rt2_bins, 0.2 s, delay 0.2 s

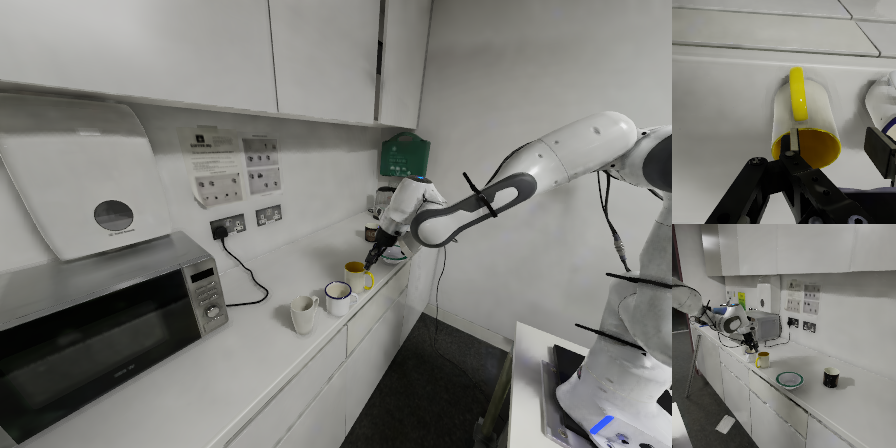R 629 107 141, 37 4 -93, -10 100 1, 56. Camera 300 699 551, 60 -72 -36, -77 -64 0

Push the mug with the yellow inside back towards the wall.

0 129 127 107 128 129 127 93
